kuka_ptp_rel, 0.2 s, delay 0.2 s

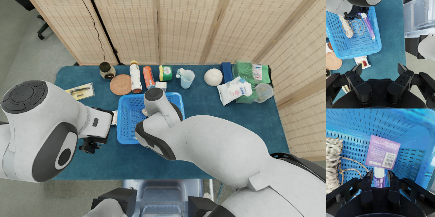R joints 17 25 16 -124 -8 138 62, 428 41 51, -16 -7 -98, -91 -36 18, 38. L joints -1 -41 0 -154 0 114 46, 333 244 309, 1 1 -100, -100 4 -1, 85. Camera 244 1 858, 36 5 -93, 10 -99 -1

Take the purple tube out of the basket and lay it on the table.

R: PTP_REL {A1 0.16, A2 0.83, A3 -0.25, A4 0.11, A5 -0.30, A6 0.68, A7 0.15}
R: GRIP(37.9)
